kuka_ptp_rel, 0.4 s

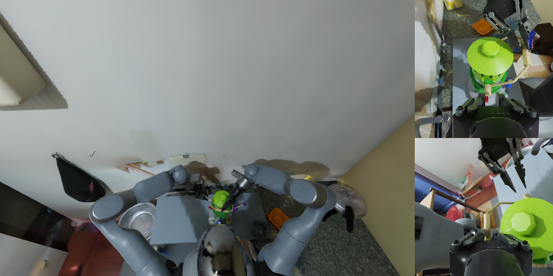R joints -95 -64 46 104 109 -20 -70, 307 -65 340, -45 60 -66, 75 -15 -64, 14. L joints -73 -51 103 -105 -74 22 51, 397 22 308, -10 -50 -86, -99 15 2, 23. Camera -41 38 1313, 70 -3 -72, -5 -100 -1

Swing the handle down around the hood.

R: GRIP(0.0)
L: PTP_REL {A1 -9.66, A2 2.31, A3 -3.58, A4 -6.40, A5 -3.31, A6 5.75, A7 1.53}
L: GRIP(23.7)
